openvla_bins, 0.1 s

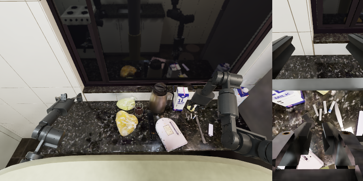R 393 124 885, 5 55 84, 92 29 -25, 17. L -400 26 829, -3 -41 91, 100 -3 2, 78. Base. Camera 922, 0 -67 -75

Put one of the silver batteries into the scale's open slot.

129 126 128 127 129 129 58 128 128 128 128 128 128 255 128 128 128
